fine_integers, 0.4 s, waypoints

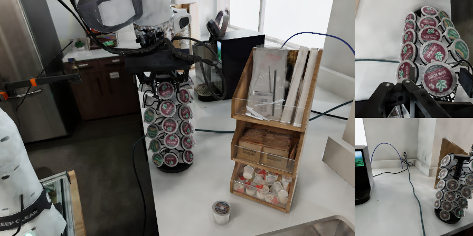R 422 26 324, 18 32 -93, -87 49 0, 63. Camera 200 -547 572, 34 80 -48, 89 -44 -9
42212,2634,32393,-14130,24241,2684,6328

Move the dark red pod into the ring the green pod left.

41923,3068,32050,-13909,24462,2604,6294
